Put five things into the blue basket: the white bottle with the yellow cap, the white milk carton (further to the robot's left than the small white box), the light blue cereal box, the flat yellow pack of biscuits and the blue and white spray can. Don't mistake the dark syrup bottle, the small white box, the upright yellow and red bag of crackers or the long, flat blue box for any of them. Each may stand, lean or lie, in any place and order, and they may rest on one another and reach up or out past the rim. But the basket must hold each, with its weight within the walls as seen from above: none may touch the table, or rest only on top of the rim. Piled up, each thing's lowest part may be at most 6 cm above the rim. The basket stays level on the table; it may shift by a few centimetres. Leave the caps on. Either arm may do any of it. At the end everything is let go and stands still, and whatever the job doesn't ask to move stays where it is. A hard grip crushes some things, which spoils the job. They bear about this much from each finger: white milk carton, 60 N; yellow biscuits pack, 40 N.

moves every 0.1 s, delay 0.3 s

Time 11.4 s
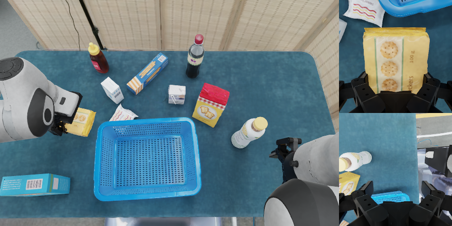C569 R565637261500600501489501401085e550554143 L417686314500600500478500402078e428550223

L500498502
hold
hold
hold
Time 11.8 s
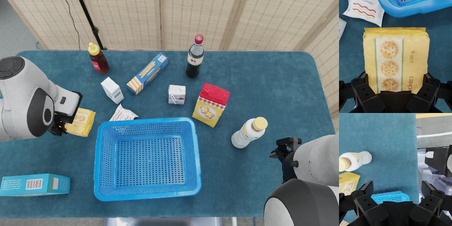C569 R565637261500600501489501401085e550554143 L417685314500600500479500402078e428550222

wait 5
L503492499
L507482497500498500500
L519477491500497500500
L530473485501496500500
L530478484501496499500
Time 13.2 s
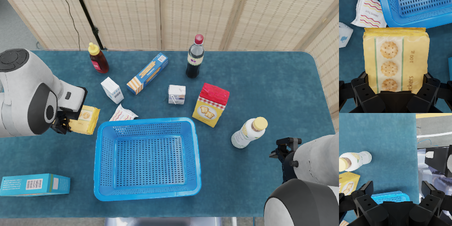C569 R565637261500600501489501401085e550554143 L424678313500600499482499402078e430548216

L533494473501496500500
L533495473501495500500
L538496471501495500500
L530497476501496500500
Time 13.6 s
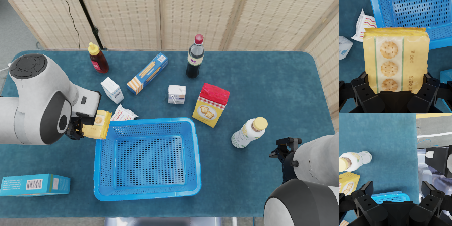C569 R565637261500600501489501401085e550554143 L435676307500600499487499401078e431547210

L532499475501496499500
L534502474501495499500
L534503474501495499500
L538508473501495498500
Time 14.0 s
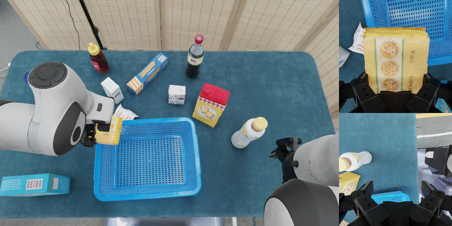C569 R565637261500600501489501401085e550554143 L446675302499600499491499400078e433546206

L539512474502494498500
L529511480502495498500
L526517482502495498500
L525523484503495498500
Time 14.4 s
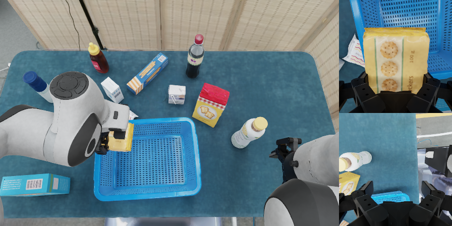C569 R565637261500600501489501401085e550554143 L456676296498600498494498400078e434546203

L523533486502494498500
L522542486502494498500
L516550490501494498500
L510552494501495498500
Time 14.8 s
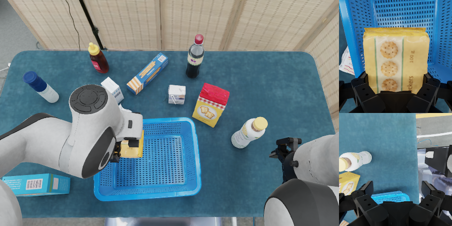C569 R565637261500600501489501401085e550554143 L463680291498600499498499400078e436546204

L505544497501497499500
L503539499
L502533500
L501528501
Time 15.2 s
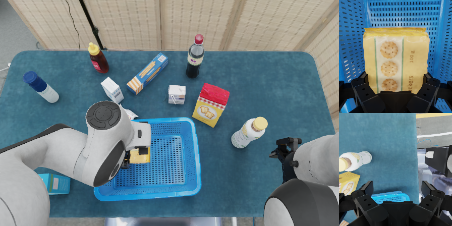C569 R565637261500600501489501401085e550554143 L468692288499600499503499400078e438547212

L500521502
L500518503
L501516503
L501515504
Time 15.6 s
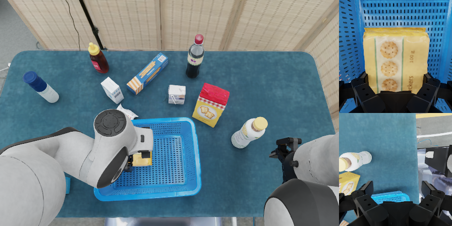C569 R565637261500600501489501401085e550554143 L468701287498600499504499400078e440550221

L502515504
L502512503
L503511503
L503512503
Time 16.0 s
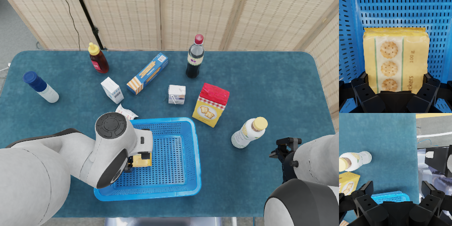C569 R565637261500600501489501401085e550554143 L468705287498600499504499400078e440551225

L503512503
L503510503
L503507503
L503505503
